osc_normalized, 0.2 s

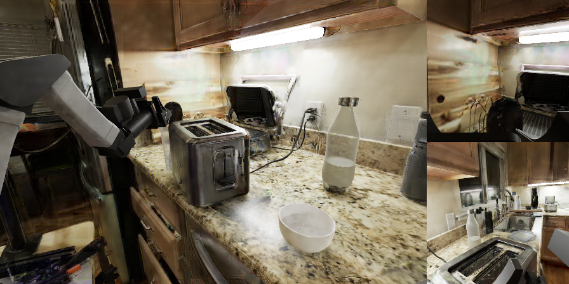R 479 331 214, 79 52 31, 53 -84 7, 50. Camera 171 -364 341, 58 76 -30, 79 -61 -3

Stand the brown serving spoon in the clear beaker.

[-0.006, 0.009, -0.001, 0.000, 0.000, 0.000, -0.38]
